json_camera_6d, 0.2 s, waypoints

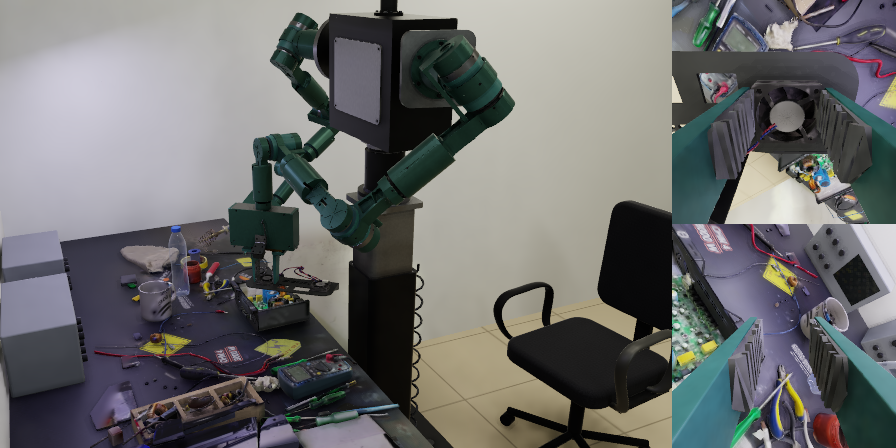R -271 64 1929, -54 75 -38, -81 -59 0, 29. L -160 118 1540, 0 94 35, -97 -9 24, 38. Base. Camera 900, 0 -94 -34
{"right": {"position": [-0.271, 0.064, 1.929], "rotation": [0.228, -0.308, -0.924, -0.810, -0.587, -0.004], "gripper": 0.029}, "left": {"position": [-0.160, 0.118, 1.540], "rotation": [-0.256, 0.335, -0.907, -0.967, -0.088, 0.241], "gripper": 0.038}, "base": [0.000, 0.000, 0.000]}

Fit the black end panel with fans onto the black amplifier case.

{"right": {"position": [-0.231, 0.111, 1.774], "rotation": [0.648, -0.336, -0.684, -0.646, -0.717, -0.261], "gripper": 0.028}, "left": {"position": [-0.161, 0.119, 1.537], "rotation": [-0.255, 0.334, -0.907, -0.967, -0.085, 0.240], "gripper": 0.000}, "base": [0.000, 0.000, 0.000]}
